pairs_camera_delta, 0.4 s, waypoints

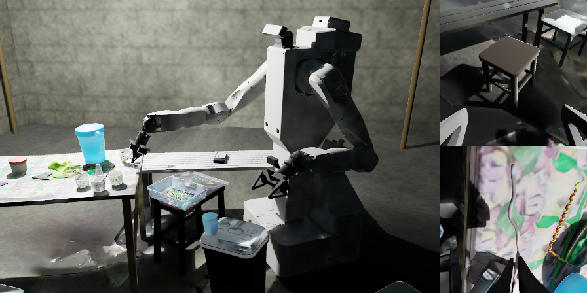R -436 71 1933, -44 88 17, -84 -34 -41, 5. L 161 172 1479, -75 55 -38, -59 -28 76, 89. Camera 1347, 0 -94 -34

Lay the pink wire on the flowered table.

R: position x=-37 y=+15 z=-16 rotation rx=-0.2 ry=+2.6 rz=+2.6 grip=-4 | L: position x=+0 y=+0 z=+0 rotation rx=-0.1 ry=-0.1 rz=+0.1
